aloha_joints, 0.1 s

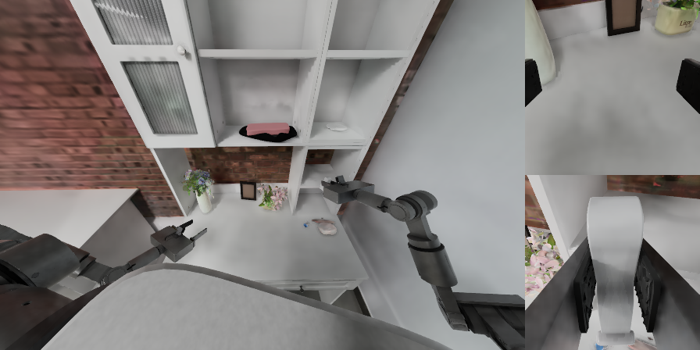R joints 146 -72 -116 -97 38 72 8, 656 -150 347, 78 46 -42, 51 -86 0, 20. L joints -75 -18 166 -123 86 63 -125, 398 443 142, 91 -24 -35, -26 -97 0, 94. Torso joints 273. Base. Head 14 37. Camera 54 14 803, 77 20 -60, 25 -97 0
[-1.316, -0.311, 2.894, -2.139, 1.508, 1.104, -2.190, 1.00, 2.553, -1.264, -2.033, -1.686, 0.670, 1.255, 0.139, 0.21, 0.273, 0.000, 0.000, 0.000, 0.250, 0.648]

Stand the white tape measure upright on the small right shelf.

[-1.317, -0.311, 2.894, -2.139, 1.508, 1.104, -2.190, 1.00, 2.569, -1.286, -2.047, -1.611, 0.641, 1.219, 0.147, 0.00, 0.273, 0.000, 0.000, -0.002, 0.247, 0.648]
